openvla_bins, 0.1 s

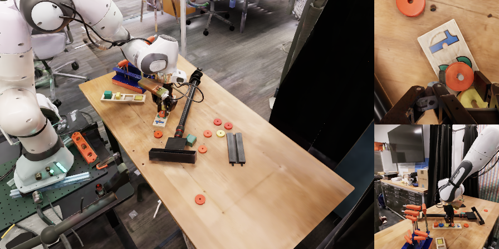R -109 -56 1198, -12 80 59, -78 -44 44, 35. Camera 862, 0 -69 -73

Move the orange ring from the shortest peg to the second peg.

128 128 128 128 128 128 0
